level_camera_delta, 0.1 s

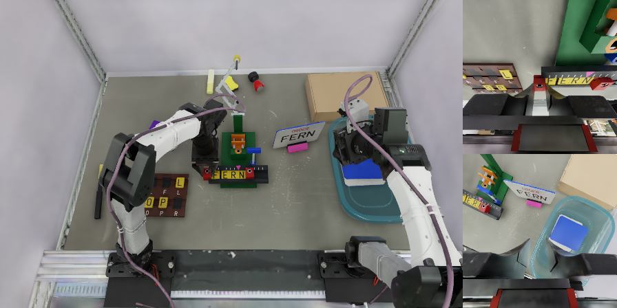R 277 760 437, -30 71 64, 90 0 43, 39. L -110 896 444, 1 100 1, 100 -1 -1, 25. Camera 959, -3 87 49, 100 4 0

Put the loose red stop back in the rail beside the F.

R500500500500500500501 L504499500500500499489
